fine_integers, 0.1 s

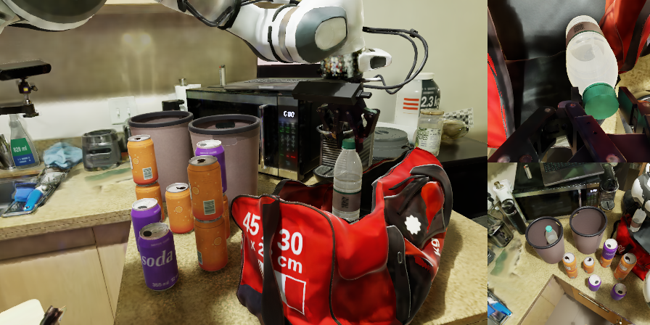R 752 -125 215, 25 0 -97, 0 100 0, 43. Camera 95 -487 438, 63 70 -33, 73 -68 -5
75180,-12510,21481,16,28863,-3,4321

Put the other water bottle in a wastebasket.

75211,-12477,21446,19,28852,-23,798
